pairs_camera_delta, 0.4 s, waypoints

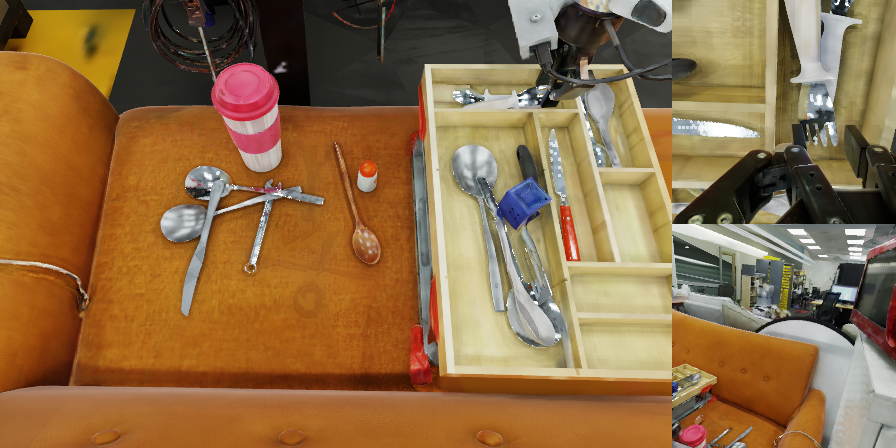R 310 -196 628, 9 39 92, -1 -92 39, 33. Camera 634, 0 -46 -89

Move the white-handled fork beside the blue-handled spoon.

position x=-2 y=+0 z=-1 rotation rx=-0.1 ry=-0.6 rz=+0.0 grip=+1
